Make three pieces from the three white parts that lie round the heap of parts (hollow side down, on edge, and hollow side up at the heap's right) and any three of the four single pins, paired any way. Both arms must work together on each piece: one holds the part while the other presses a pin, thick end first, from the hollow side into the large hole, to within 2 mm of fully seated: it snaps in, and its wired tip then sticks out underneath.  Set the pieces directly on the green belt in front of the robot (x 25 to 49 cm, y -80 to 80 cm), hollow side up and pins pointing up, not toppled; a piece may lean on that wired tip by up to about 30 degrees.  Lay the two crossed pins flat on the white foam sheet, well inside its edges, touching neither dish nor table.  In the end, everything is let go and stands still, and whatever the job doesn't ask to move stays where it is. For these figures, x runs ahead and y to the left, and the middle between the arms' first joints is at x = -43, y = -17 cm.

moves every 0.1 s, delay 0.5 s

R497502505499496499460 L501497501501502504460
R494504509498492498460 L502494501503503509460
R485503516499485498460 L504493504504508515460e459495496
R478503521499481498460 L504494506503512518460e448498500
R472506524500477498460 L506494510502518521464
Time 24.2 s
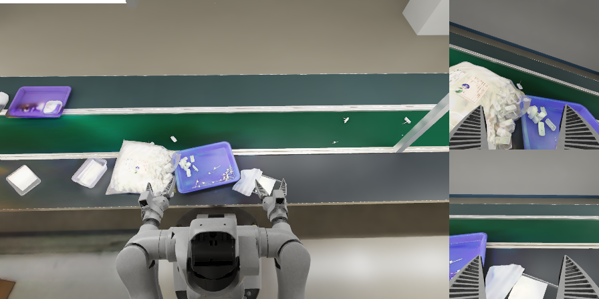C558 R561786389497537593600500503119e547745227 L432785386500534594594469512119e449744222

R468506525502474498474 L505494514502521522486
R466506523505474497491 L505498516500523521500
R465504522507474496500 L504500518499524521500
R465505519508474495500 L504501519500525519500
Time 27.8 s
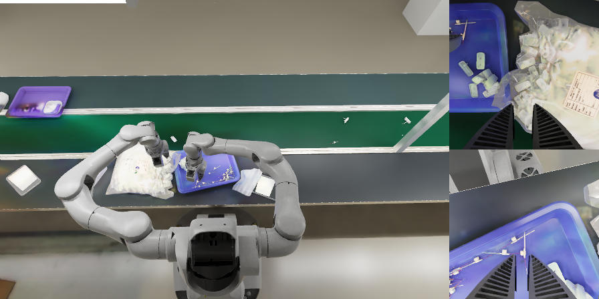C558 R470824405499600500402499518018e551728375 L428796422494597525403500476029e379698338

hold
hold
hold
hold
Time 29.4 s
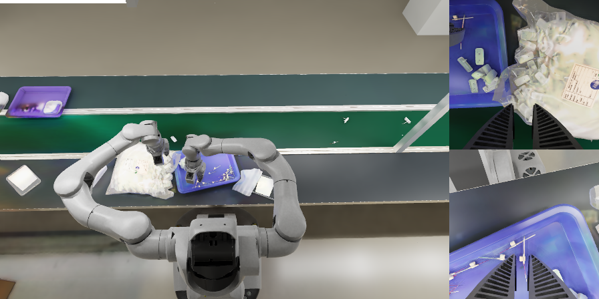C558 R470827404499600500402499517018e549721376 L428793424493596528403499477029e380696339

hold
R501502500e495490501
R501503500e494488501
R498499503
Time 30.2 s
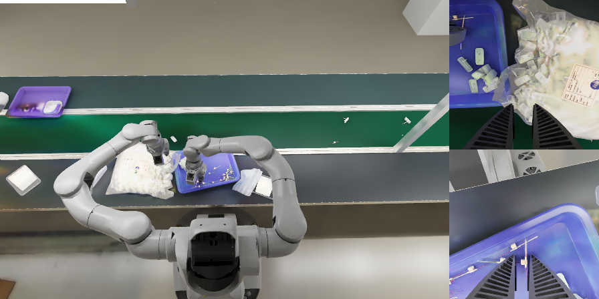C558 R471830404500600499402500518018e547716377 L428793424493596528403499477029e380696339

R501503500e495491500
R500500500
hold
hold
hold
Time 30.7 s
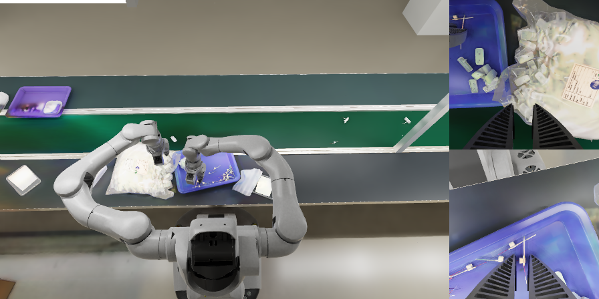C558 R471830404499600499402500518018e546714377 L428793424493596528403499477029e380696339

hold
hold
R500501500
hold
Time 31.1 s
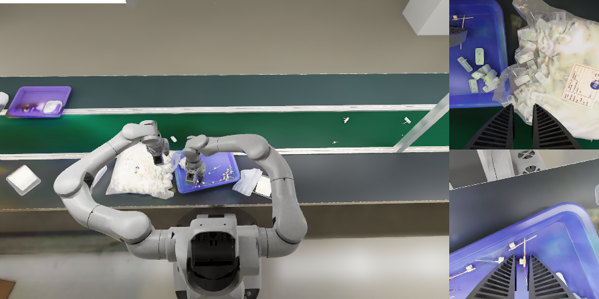C558 R471830404500600500402500518018e546712377 L428793424493596528403499477029e380696339

hold
R500501500500500500481
R500501500500500500481
R500501500500500500493
R500501500500500500493
R500500500500500500493
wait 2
R502494501
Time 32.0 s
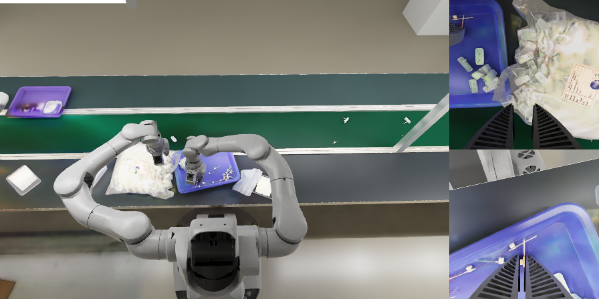C558 R471830404500600500402500518007e546711377 L428793424493596528403499477029e380696339

R504487502
R517476506500502502493
R528470509501503504493
R545469512502505504493e551464499
R558472511502506502493e557467493
R563475507501508501493
R564480504500509500493
R564486500500510499493
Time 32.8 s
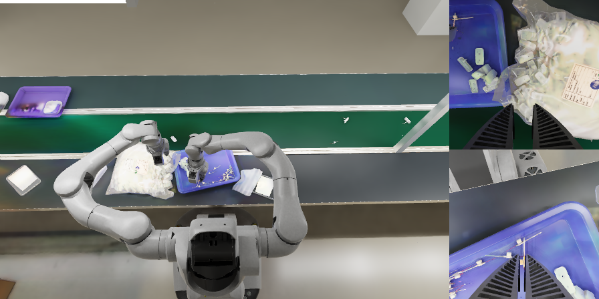C558 R475825405498600500402498519007e552707378 L428793424493596528403499477029e380696339

R564490498500510499493
R561498496500509499493e546498476
R561504495500509498493e543505475
R555515492499509498493
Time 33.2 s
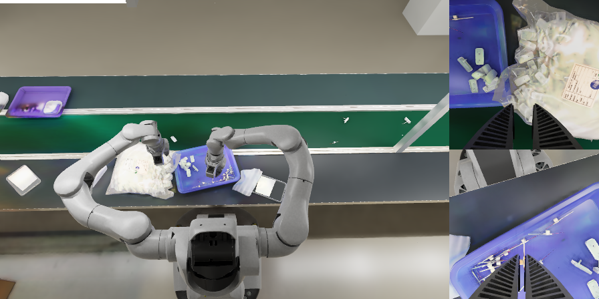C558 R501816408496600501404496529007e575696375 L428793424493596528403499477029e380696339

R546522494499507499493
R529524497499504500493
R517525496499503501493
R508519497
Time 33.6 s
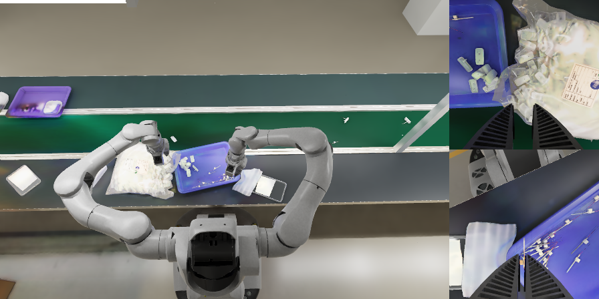C558 R526816407499600501409499540007e592694367 L428793424493596528403499477029e380696339

R504513497
R501507500
R501503500
hold
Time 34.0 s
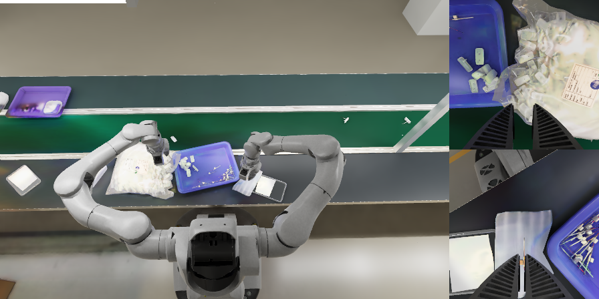C558 R540825406500600500412500547007e600697362 L428793424493596528403499477029e380696339

hold
hold
R499500500500500500514 L507503501500502497500
R499500500500500500510 L513507502500504494500
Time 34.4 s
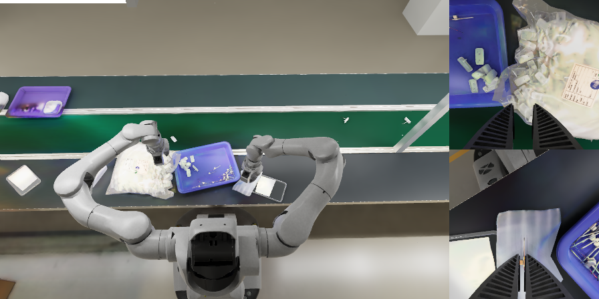C558 R541829406500600500412500548007e601699362 L428793424493596528403499477029e380696339

R500500500500500500509 L525514501498503494500
L536518499498501495500
R500491500 L545519493498497501500e520500528
R500483500 L546518488497493507500e532494539
R499469500 L545511489499492512500
R498460500 L543515485500492514500
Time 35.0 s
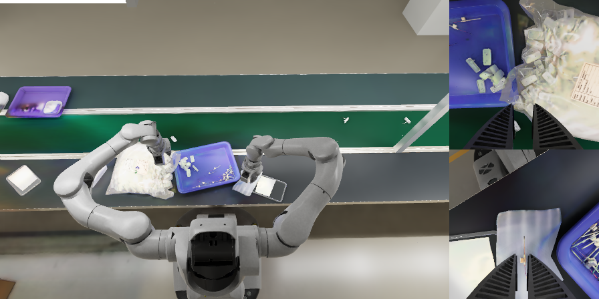C558 R541829406500600500412500548016e601699362 L433795425500596528402505480029e381696341

R498461501 L533517490503498507500
R499465501 L524525493505505499500
R499473500 L509532492502507495500e499501500
R499479500 L501530493500506494500e494497496
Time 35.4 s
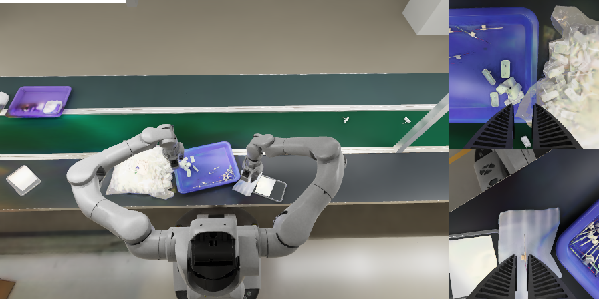C558 R542824405500600499412501548016e602697361 L449806420490597522404496471029e390696352

R499488499 L499513504502504496500
R499494499 L498511502501502498500
R499497498 L499507500
R499498497e498494500 L498505498e502497501
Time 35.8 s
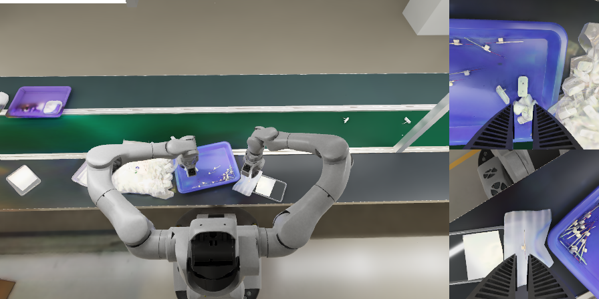C558 R541811406500600500412500548016e603692359 L458817416487596525404494473029e401692361

R499498498e498494500 L498503498e502496501
R498499501
R499500500
hold
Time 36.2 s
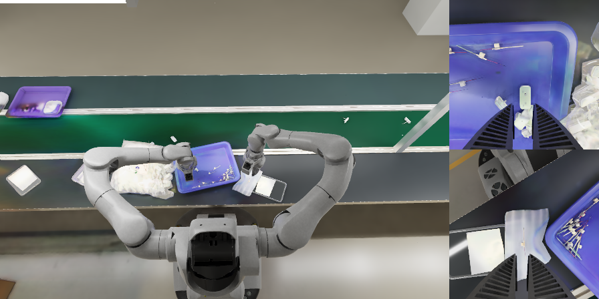C558 R541808406500600500412500548016e604690358 L459821417493596528403499477029e400692361

hold
hold
hold
hold
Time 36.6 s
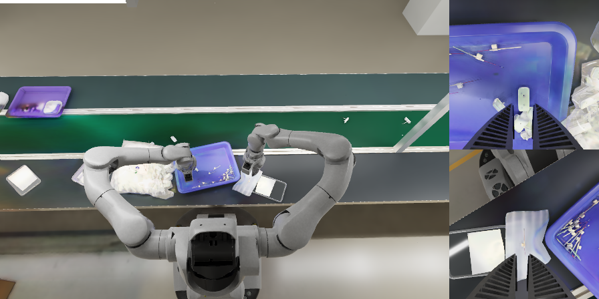C558 R541808406500600500412500548016e604689358 L458821417492596528403499477029e400691361

hold
L500505502
L499510504
L499512503
L499512503
L499509502e507498504
Re497492501 L499506501e507496503
Re496491501 L501500504
R499498502 L501500503
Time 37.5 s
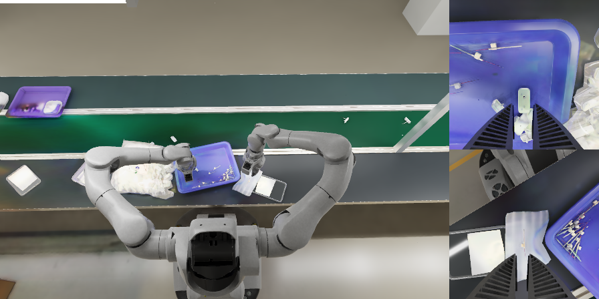C558 R541808406500600500412500548016e603688358 L458824418493596528403499476029e402692362

L500501501
hold
L500500499500500500471
L500500499500500500471
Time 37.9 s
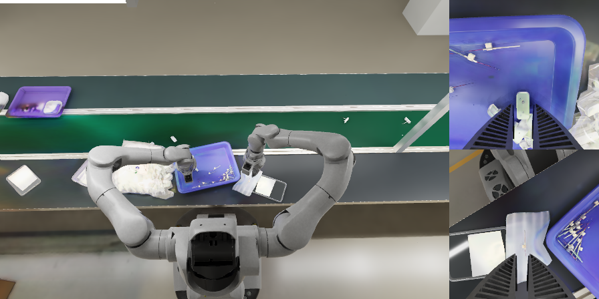C558 R541808406500600500412500548016e603687358 L458827418493596528403499477029e403692363

L500501499499500500483
L500501499499500500483
L500500500500500500483
R492502502500502500508
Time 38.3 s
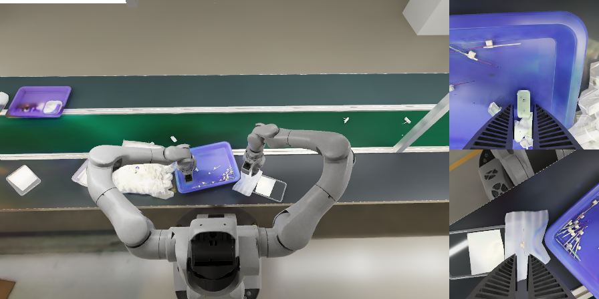C558 R541808406500600500412500547016e603687358 L458827419492596528403499477017e404692363

R485503504500505500508
R474505508500509500505 L500493500500500499490
R466507510500512500500 L501485501499499498490e498487496
R458509512500514499500 L503477505498494493490e490484490
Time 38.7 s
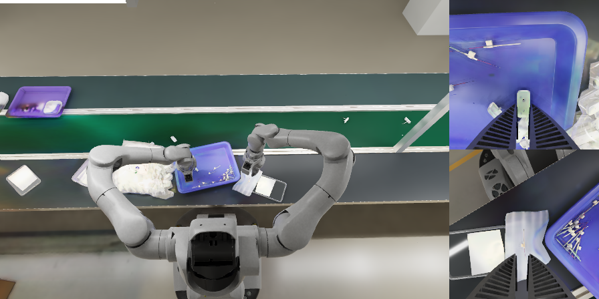C558 R541808406500600500412500548016e602686359 L458827419492596528403499477017e403692363

R454510512500516499500 L504472511498490488490
R452512512499517499500 L503474515497485483490
R452513512499517499500 L503478517496482479490
R452516512500516499495 L503483517495481477490
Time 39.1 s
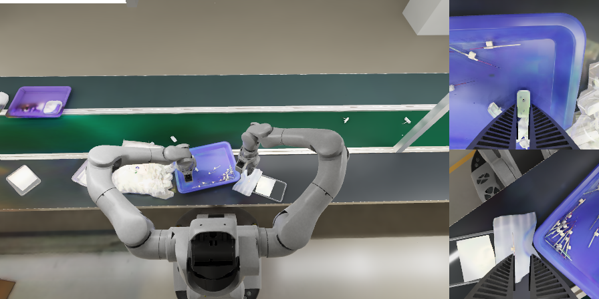C558 R531808408499600500418499558023e595687364 L458825418494596526403500476017e402691361

R452518511500516500495 L502488516495481477490
R457523509499515500500e457535512 L502492515495480477490
R463527507499513499500e459537508 L503493515494480477490
R475531501499509499500 L503495515494480477490
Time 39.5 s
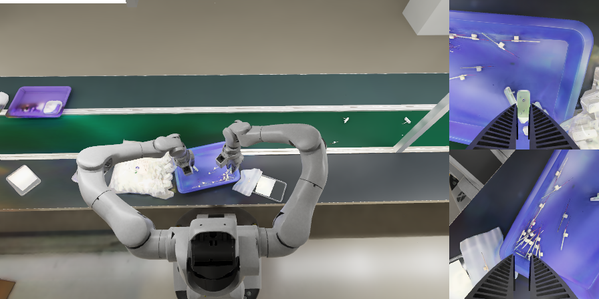C558 R511811414499600500435500576023e579693373 L461815423512597523412520458017e395688356

R482530498499505500500 L503496515494481477490e485522486
R490523499 L502497514494481477490e487523487
R495517498 L501502511493480477490
R498510499 L502500512494480477490
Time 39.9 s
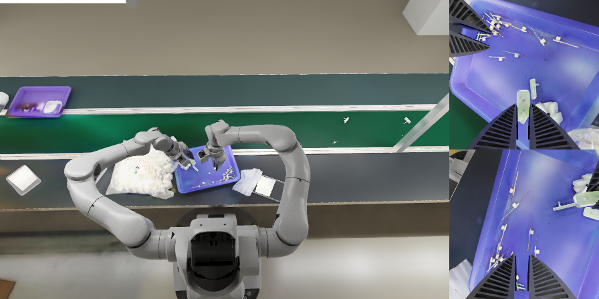C558 R494818419499600501452499588018e563702378 L463810429537590523437543435017e387693348

R500505499 L503498514494481477490
R500502500 L502499512494482479490
R500502500 L502499511495484481490
R500502500 L502499509496487484490
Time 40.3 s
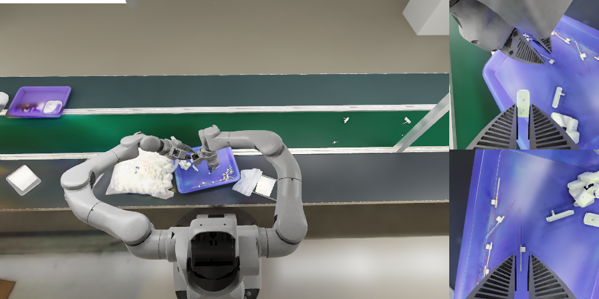C558 R489826418499600500456500590018e556710378 L466807436558575531475553419017e382700344

R500502500 L501499508497489487490
L501498507498492490490
L501498505498494492490
L501498503499497496490
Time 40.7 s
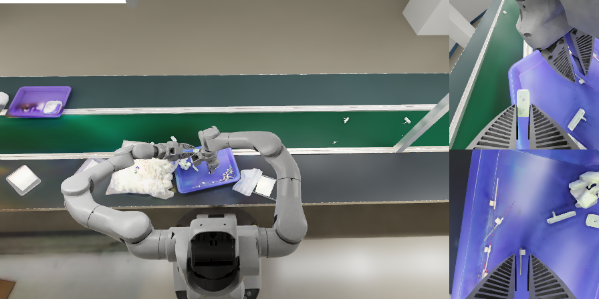C558 R489827418499600500456500590018e555711378 L467806441569559541508550414017e381706341

L501499501
L500498502
L500498502
L500498502
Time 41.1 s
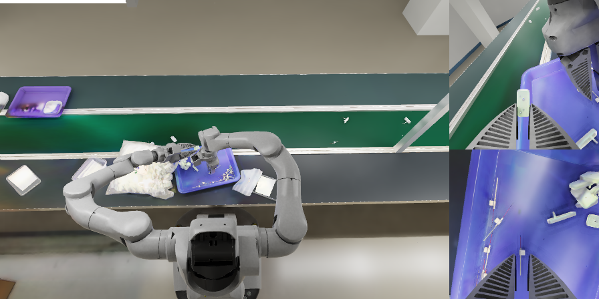C558 R489827418499600500456500590018e555712378 L468805444572548550530543415017e380711341

L500498501
hold
R501502499
R501505499499501500500
R500504500
R500503500
R500503499
R500503500
R499502500
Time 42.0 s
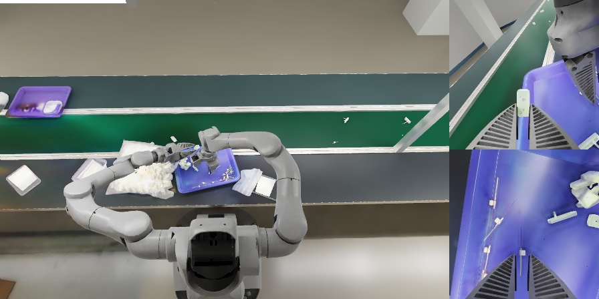C558 R489828418499600500456500590018e555712378 L468805444572547550531543415017e381711341

R499502501
hold
hold
hold
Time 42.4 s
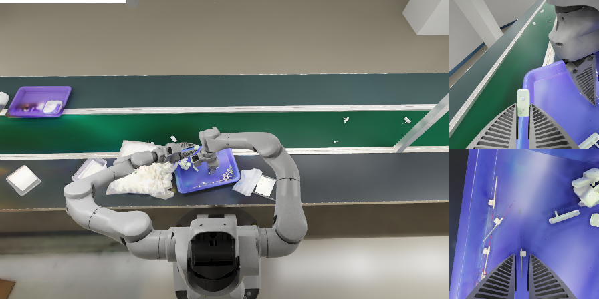C558 R489830418500600499457501590018e555713378 L468805444572547550531543415017e380711341

hold
hold
R500501500
hold
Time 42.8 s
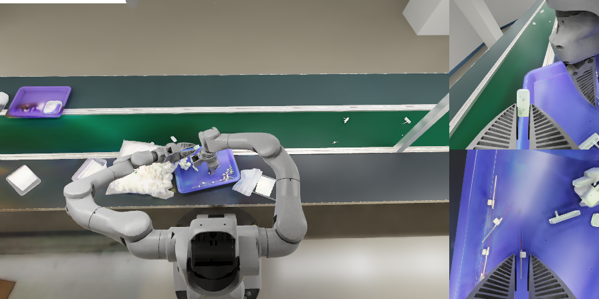C558 R489830418500600499457501590018e554714378 L468805444572547550531543415017e380711341

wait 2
R500501500500500499481
R500501500500500499481
R500500500500500500493
R501500499500500500493
R501500499500500500493
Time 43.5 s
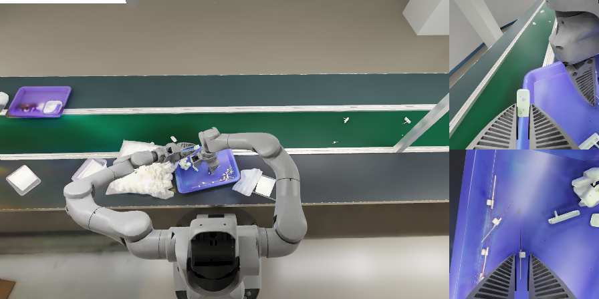C558 R489830418499600499457500590018e554714378 L468805444572547550531543415017e380711341

hold
hold
R500493501501500502493
R499486503502500503493
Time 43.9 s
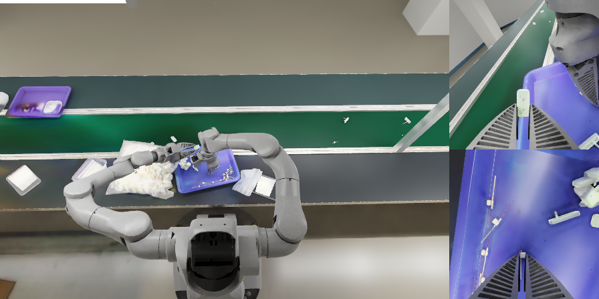C558 R489830418500600499456500590007e554714378 L468805444572547550531543415017e380711341

R496478512504500509493
R493474521506499514493
R496475532507498520493
R498478541507497523493
R503481548507499523493
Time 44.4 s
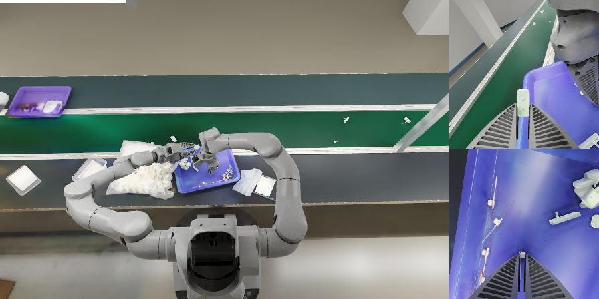C558 R488829418498600500456499590007e558713378 L468805444572547550531543415017e380711341

R506485549506500522493
R505485545505500520493e521531487
R503484538503500518493e510531490
R497489520501501513493
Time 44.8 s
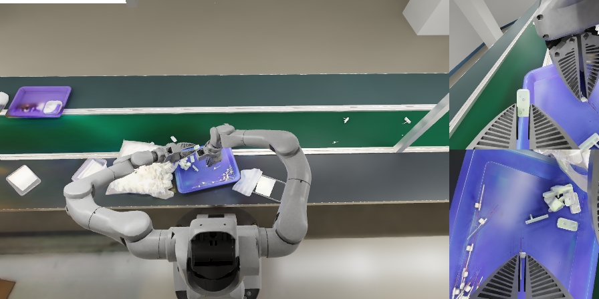C558 R485819430472596508455479587007e572712376 L468805444572547550531543415017e380711341

R490489510501501510493
R486490503501500507493
R489495500501500504493
R493497499
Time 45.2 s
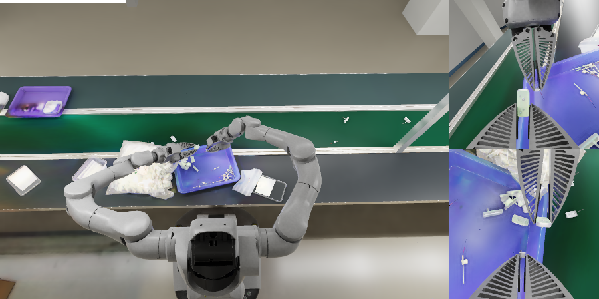C558 R484811449445583514463461584007e583720371 L468805444572547550531543415017e380711341

R496497499
R498498501
R499498501
R499498501
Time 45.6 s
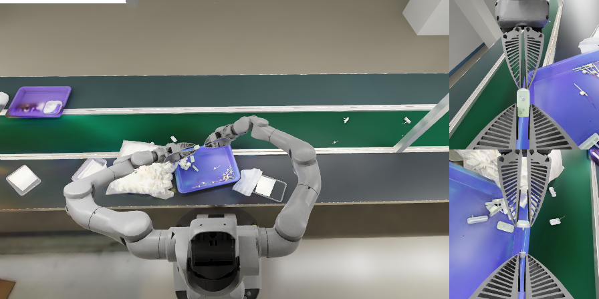C558 R480809451438577516467456584007e584724370 L468805444572547550531543415017e380711341

hold
hold
hold
hold
R499500500
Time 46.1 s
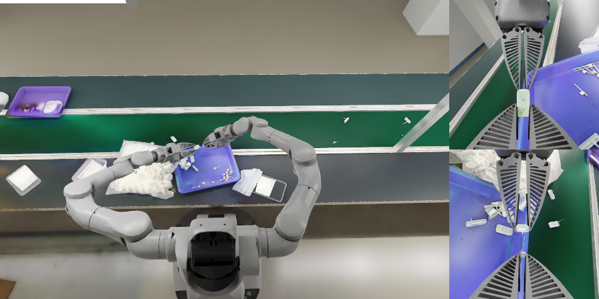C558 R479808451437576516467456584007e584724370 L468805444572547550531543415017e380711341

R498501500
R496499499
R495498498
R495497496
R496497497
R497496499
R496495499
R495494498
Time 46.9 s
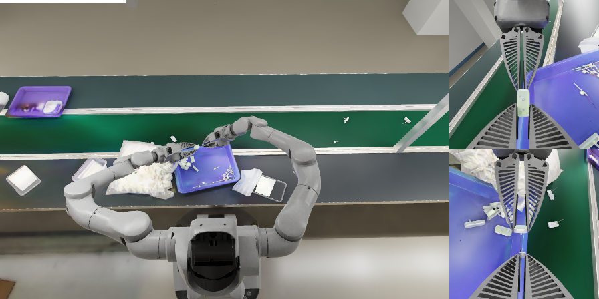C558 R478808450438576516468456584007e583724370 L468805444572547550531543415017e380711341

R497495499
R497495499
R496495499
R495495498
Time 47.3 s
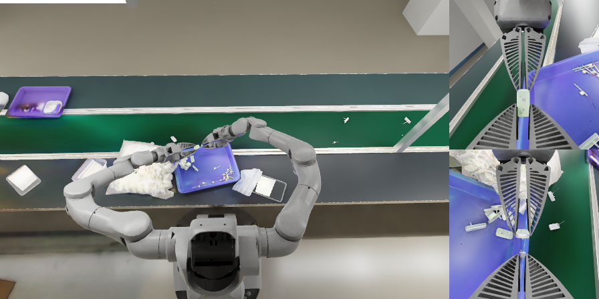C558 R477808449437576516468457584007e584724370 L468805444572547550531543415017e380711341

R495495498
R495494498
R497495499
R496495499
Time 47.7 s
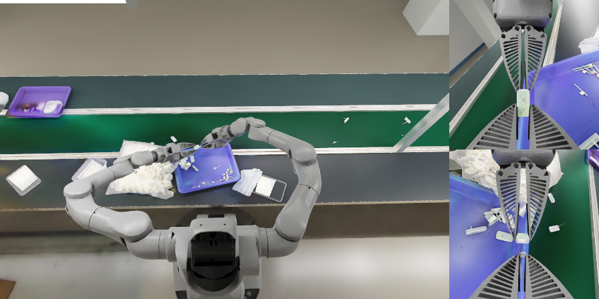C558 R475807448437576515468457584007e584723370 L468805444572547550531543415017e380711341

R496495499
R496495498
R495495497
R495495497
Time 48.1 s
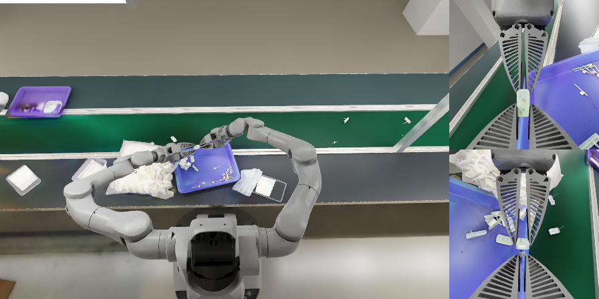C558 R474806447437576515468457584007e584723371 L468805444572547550531543415017e380711341

R496495497
R495496497
R497497497
R497497498
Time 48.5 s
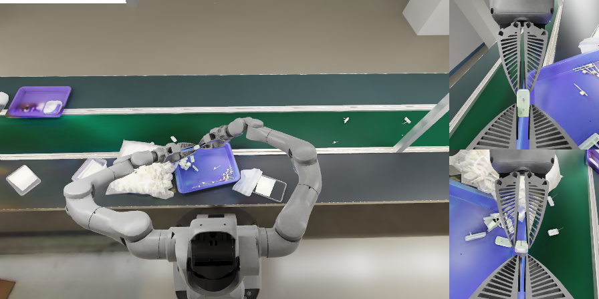C558 R473805447438576516468456584007e584722371 L468805444572547550531543415017e380711341

R497497498
R498498498
R498498498
R498498498
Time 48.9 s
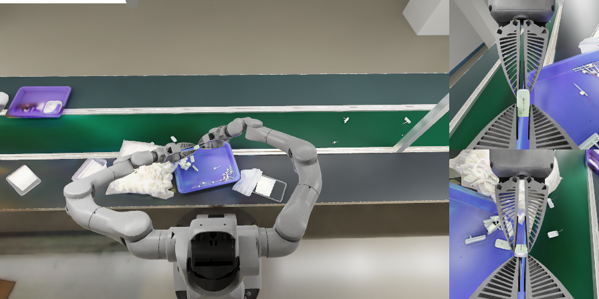C558 R472804446437576516468456584007e584722371 L468805444572547550531543415017e380711341

R498498498
R498498499
R498498499
R498498499
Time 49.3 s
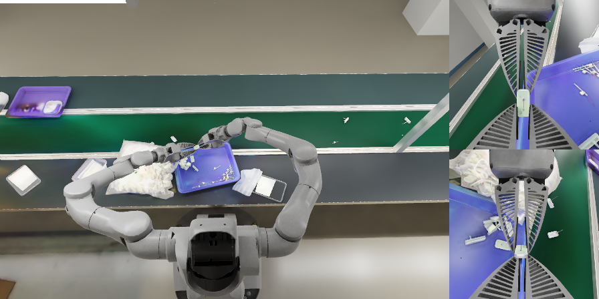C558 R472804446438576516468456584007e584721371 L468805444572547550531543415017e380711341

R499499499 L500501500500500500520
R500500500 L500501500500500500520
L500501500500500500518
R502501501
R507496500 L499500499502498504500
R513491499501500498493 L498499497505496507500
R522488503506496495493 L501500498511495512500
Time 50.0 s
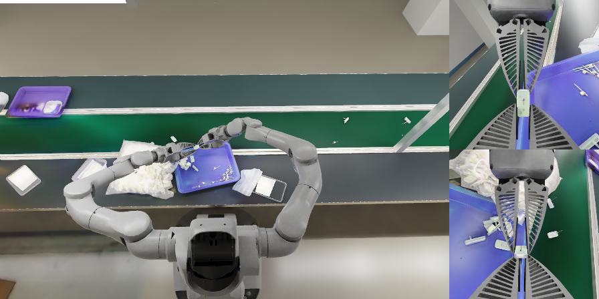C558 R471803446437576516468456584007e584721371 L468804444572547550531543415032e380711341

R530489508510493492493 L504502500515495516500
R531491514514489490493 L510504500517497520485
R531495518517487488493 L512505500519498522485
R529499519518485487493 L515506500520502524492
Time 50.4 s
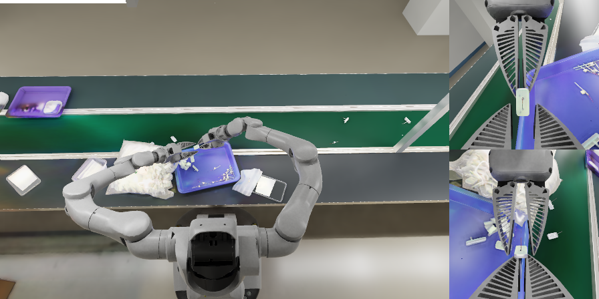C558 R472801445437576516467456584007e585720370 L468804444569549554531547417035e380710339

R526501521518485487493e504497498 L516508499518505524500
R524503522518486487493e503500498 L515509498516508524500
R523507520518486488493 L515509497515511525500
R522511519518485487493 L513508498513515525500
